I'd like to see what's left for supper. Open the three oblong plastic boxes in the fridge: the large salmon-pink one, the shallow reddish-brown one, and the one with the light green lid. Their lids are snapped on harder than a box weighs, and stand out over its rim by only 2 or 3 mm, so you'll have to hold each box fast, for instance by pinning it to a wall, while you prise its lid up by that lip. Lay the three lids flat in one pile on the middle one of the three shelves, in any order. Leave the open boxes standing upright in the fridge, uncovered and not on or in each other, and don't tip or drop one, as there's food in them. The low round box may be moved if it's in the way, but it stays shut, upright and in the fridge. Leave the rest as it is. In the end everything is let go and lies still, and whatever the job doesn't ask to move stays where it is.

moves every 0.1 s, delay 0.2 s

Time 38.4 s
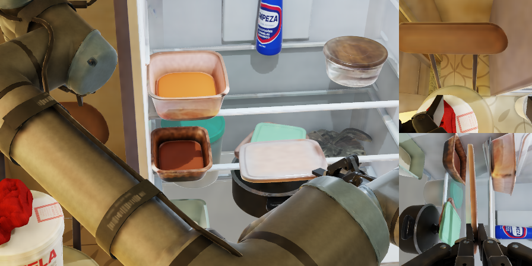C535 R555694492447523582494403523007 L440650483495588547600502507087

R505525577512505503493
R507526574513503503493
R510531556513501502493
R510534540512500501493
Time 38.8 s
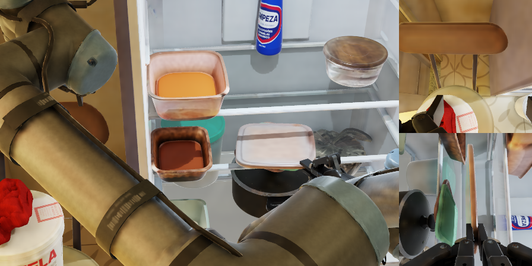C535 R555706518453510588499401510007 L440650483495588547600502507087

R506530520507500500493
R503524513
R500511506
R500505503
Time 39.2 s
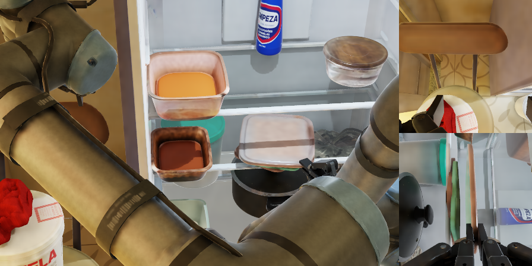C535 R557718532453498588501400498007 L440650483495588547600502507087

hold
hold
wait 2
R500500501501500500540
R500500501501500500540
